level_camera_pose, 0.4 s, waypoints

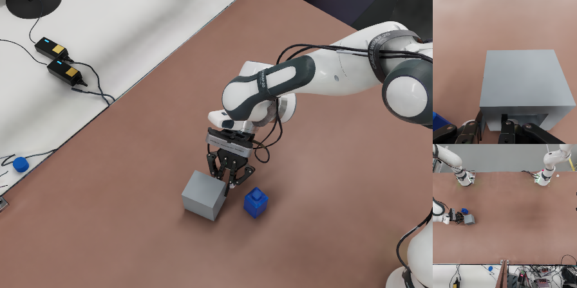R 15 1174 569, -28 73 -62, -90 2 43, 21. Camera 1227, 0 86 52, 100 0 0
R504794392472573438410502543021

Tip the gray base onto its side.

R501795393469571436410500544000
